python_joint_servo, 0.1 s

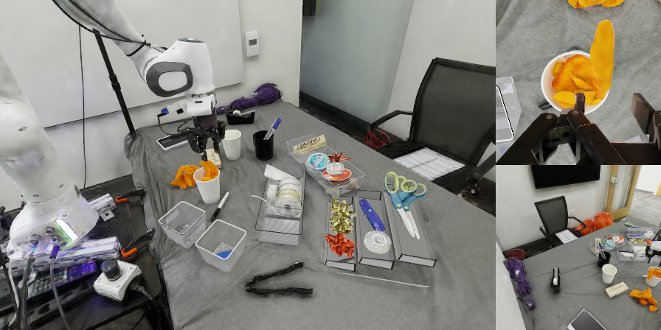R joints 15 0 -15 -148 -1 149 67, 443 0 169, 0 0 -100, 93 38 0, 52. Camera 256 -729 628, 33 75 -57, 90 -44 -7
arm.servo_j([0.257, 0.005, -0.259, -2.587, -0.014, 2.594, 1.171])
arm.gripper.move(0.052)

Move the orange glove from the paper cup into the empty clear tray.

arm.servo_j([0.262, -0.038, -0.230, -2.610, -0.032, 2.575, 1.290])
